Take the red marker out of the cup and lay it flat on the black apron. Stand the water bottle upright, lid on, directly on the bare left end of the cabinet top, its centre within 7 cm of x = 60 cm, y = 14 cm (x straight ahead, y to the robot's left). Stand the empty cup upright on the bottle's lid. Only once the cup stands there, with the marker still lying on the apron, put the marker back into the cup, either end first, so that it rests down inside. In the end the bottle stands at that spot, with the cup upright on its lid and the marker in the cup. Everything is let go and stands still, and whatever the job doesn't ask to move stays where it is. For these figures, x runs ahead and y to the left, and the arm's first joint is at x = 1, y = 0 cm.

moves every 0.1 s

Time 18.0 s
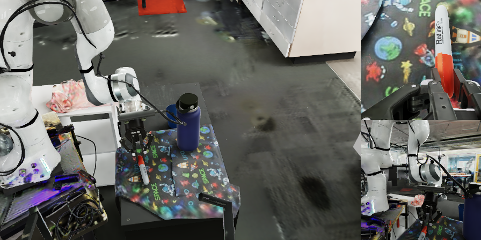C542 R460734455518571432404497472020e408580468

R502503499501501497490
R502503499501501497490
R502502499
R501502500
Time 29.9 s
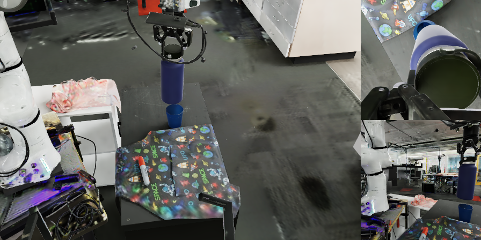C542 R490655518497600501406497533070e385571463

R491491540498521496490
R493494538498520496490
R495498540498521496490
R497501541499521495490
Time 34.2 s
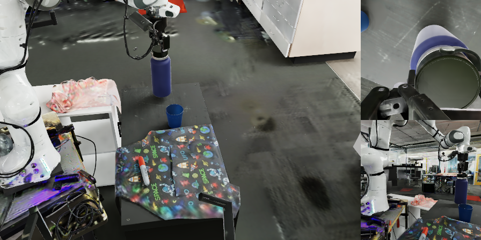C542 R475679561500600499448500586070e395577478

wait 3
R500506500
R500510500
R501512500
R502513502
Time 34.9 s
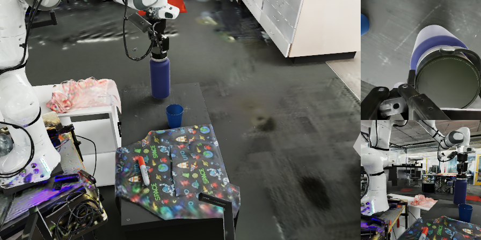C542 R474681560499600498448501586070e395577478

R504514503
R505514505
R506515506
R506513506
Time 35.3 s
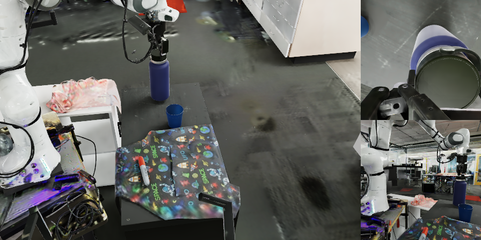C542 R474683559498600498448501586070e395577478

R507512506
R507511506
R507509506
R507508506
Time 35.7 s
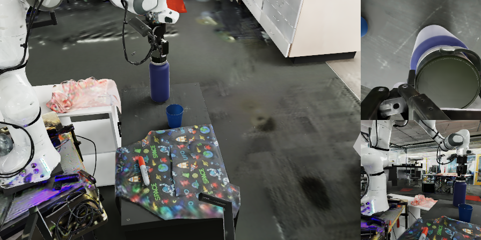C542 R474685559498600498448501586070e396577479

R506507506
R506506506
R505506505
R504504504
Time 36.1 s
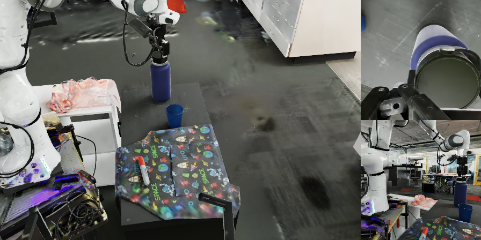C542 R475686560499600499448500586070e396578479

R503502503
R502502502
R502502502
R501502502
R501502502
R501502501
R501502501
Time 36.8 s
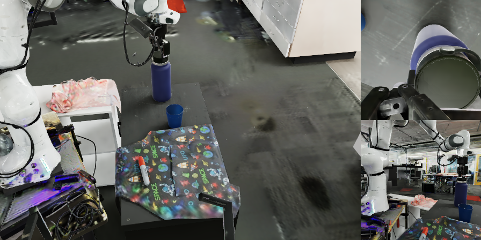C542 R475686561500600500448500585070e397578479

R500502501
R500502500
R499502500
R499502500
R499502500
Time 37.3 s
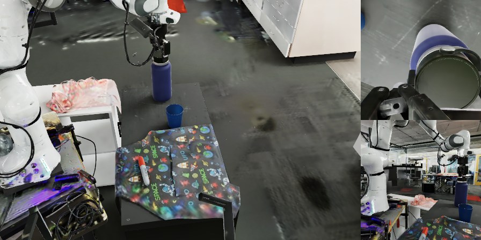C542 R476686561500600500448500585070e397578479

R499502499500500500518
R499502499500500500518
R499502499500500500518
R498501499500500500512
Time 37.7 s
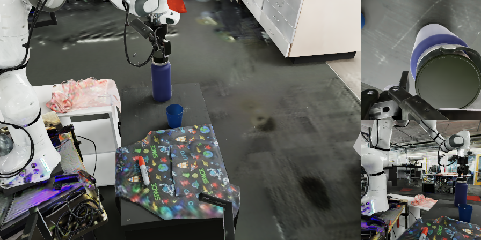C542 R476686561500600500448500585086e397578480

R498492499
R498482499
R499467495
R499455489
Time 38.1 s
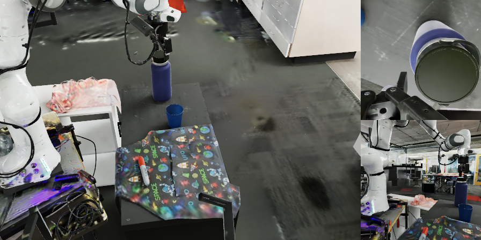C542 R477683562501600501448500585088e397578479

R501458474
R504466460
R507477450
R502487458
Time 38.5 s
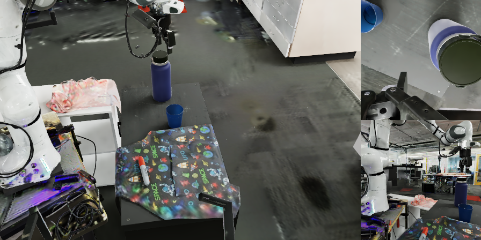C542 R481673554503600500447502585088e394575475

R499497457
R497503456500501503500
R498506452501501503500
R496504461
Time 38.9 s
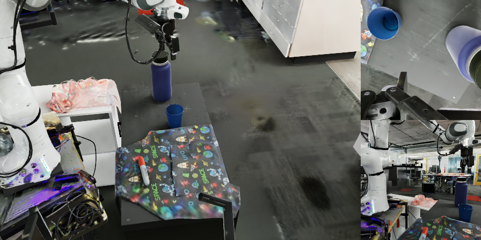C542 R485675542501600498447503585088e393574472

R497508462502501502500
R498512462503501501500
R499517459503501501500
R497513466503501501500
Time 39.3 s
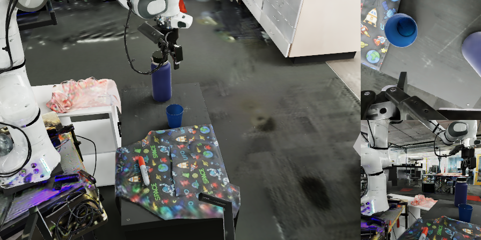C542 R488679531501600497447503585088e392574469

R497516467503501501500
R497520469503501501500
R498525466503501501500
R497519473503502501500
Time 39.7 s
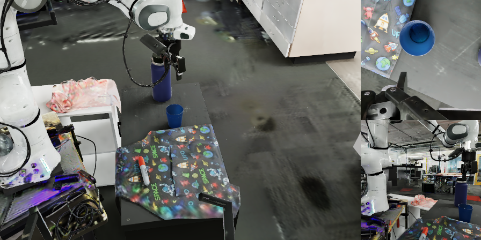C542 R490686522501600497447503585088e393574468

R497524475503502501500
R498530478503502501500
R498536479503501501500
R498531483503501501500
